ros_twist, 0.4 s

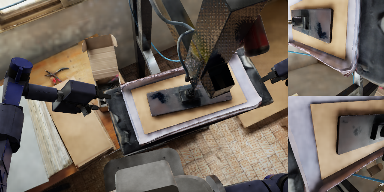R 359 -529 472, -2 56 -83, -3 83 56, 81. L 401 98 477, -9 -75 -65, -8 66 -75, 82. Camera 122 -1 1273, 32 -7 -94, -21 -98 0

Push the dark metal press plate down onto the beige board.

finished: true
